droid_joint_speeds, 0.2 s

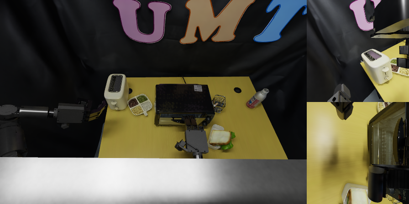R joints -117 104 -143 60 43 73 124, 325 -165 193, 24 23 -94, -84 53 -8, 124, tips -60 -29 152, -112 -181 143, -88 -204 138, -6 -90 64. L joints -91 -74 -124 75 -71 -107 4, 462 382 306, 84 33 -44, 33 -94 -7, 128, tips -62 48 146, -95 191 126, -74 219 119, -11 105 32. Torso joints 289. Base. Camera 61 0 970, 53 1 -85, 1 -100 0

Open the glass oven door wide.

[-0.03, 0.02, -0.02, -0.13, -0.06, 0.13, 0.08, 0.00, 0.000, 0.000, 0.000, -0.005, -0.006, -0.002, -0.005, -0.007, -0.003, 0.000, 0.000, 0.000, 0.00, 0.00, 0.00, 0.00, 0.00, 0.00, 0.00, 0.01, 0.000, 0.000, 0.000, 0.000, 0.000, 0.000, 0.000, 0.000, 0.000, 0.000, 0.000, 0.000, 0.000, 0.000, 0.000, 0.00]
